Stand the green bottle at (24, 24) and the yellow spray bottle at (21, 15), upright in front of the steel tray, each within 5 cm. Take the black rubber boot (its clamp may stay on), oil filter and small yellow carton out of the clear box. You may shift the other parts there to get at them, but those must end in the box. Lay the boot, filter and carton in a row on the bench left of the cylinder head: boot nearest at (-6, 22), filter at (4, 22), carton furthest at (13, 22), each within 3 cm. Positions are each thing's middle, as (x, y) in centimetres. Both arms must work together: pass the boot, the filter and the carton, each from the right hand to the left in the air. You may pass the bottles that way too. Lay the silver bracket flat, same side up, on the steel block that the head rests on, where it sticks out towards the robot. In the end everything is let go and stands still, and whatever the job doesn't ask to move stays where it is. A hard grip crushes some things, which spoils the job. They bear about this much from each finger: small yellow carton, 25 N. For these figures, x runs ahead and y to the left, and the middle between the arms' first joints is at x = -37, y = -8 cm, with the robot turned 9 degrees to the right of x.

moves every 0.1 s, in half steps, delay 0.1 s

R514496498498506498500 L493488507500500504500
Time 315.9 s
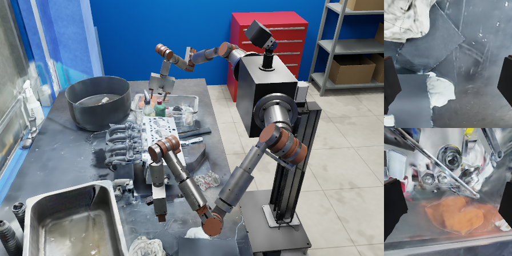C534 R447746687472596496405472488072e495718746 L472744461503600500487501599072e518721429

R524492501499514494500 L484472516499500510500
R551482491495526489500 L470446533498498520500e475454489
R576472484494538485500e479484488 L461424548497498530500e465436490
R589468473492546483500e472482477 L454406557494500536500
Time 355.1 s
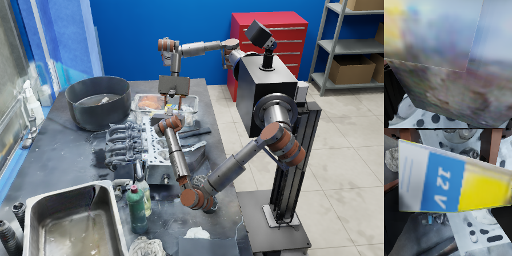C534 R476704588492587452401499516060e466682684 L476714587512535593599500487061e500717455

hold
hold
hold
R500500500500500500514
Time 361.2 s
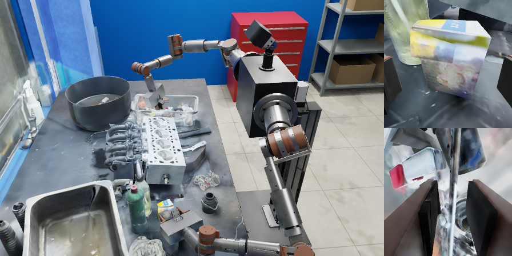C534 R451763681522596515450524417020e477692734 L478758474452530582586499551071e588727405

R506520505 L515384512498516502500
R504512502 L513380530500524502500
R502506500500500500480 L511382547500532502500
R500500500500500500480 L510384559498538502500
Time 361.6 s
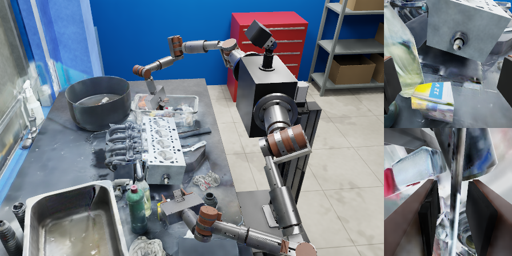C534 R451766682522596515450524417014e478693734 L481732479464530588593499538071e582715398

R500500500500500500493 L507392569498540502500
R500500500500500500493 L502400575500540502500
R500500500500500500493 L497416584498534502492
L492426592498528502492
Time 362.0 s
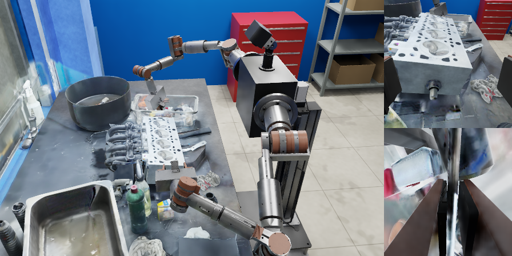C534 R452767682522596515450524417008e478693734 L483711495492530595600499509069e558699395

L489444605498522502500
L483458617498518502500
L478470624500514502500
L474478630500510502500
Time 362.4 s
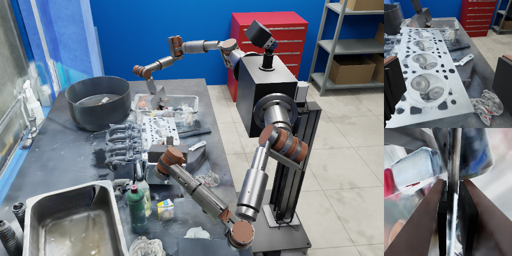C534 R452767682522596515450524417008e478693734 L479701518506533594600499494064e534695403

L478484630498508502500
L476488632498508502500
L479490618498508502500
L483490603498506502500
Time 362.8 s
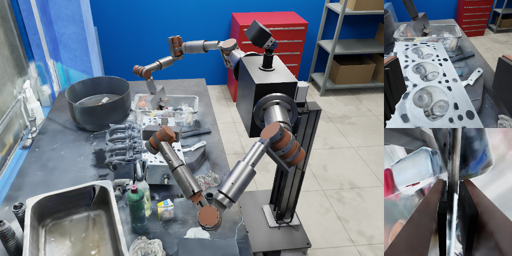C534 R452767682522596515450524417008e478693734 L473698545511535593599499488064e513699420

L488492571
L495496544
L496498520
hold
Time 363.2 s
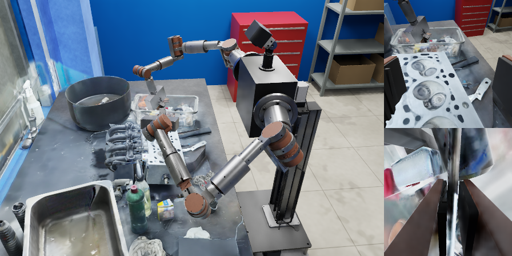C534 R452767682522596515450524417008e478693734 L471697558513535593599500487064e504698431

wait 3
R500494500
R500488498498500498493
R496482500499492494493
R494476503501482494493
